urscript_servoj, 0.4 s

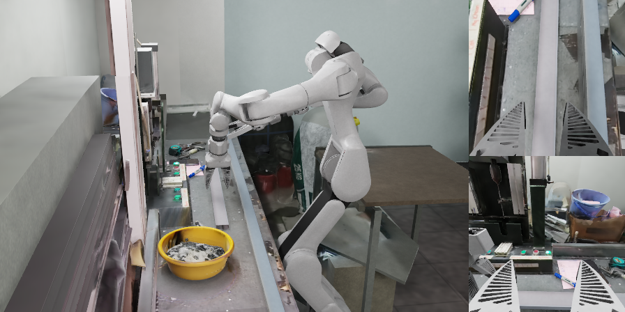R joints -143 4 9 -166 4 -25 6, 355 -264 235, 93 -1 -37, 0 -100 2, 119. L joints -7 24 95 -103 -57 66 -20, 421 -78 60, 2 -27 -96, -100 -2 -1, 75. Camera 546 1784 871, -10 -93 -34, -99 11 0
servoj([-2.4972, 0.0637, 0.1508, -2.9026, 0.0624, -0.4312, 0.1080]) # right
rq_move(3) # right
servoj([-0.1292, 0.4193, 1.6592, -1.7977, -0.9913, 1.1450, -0.3438]) # left
rq_move(95) # left

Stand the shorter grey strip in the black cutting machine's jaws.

servoj([-0.1950, 0.3583, 1.7367, -1.7296, -1.0282, 1.0904, -0.3672]) # left
rq_move(93) # left
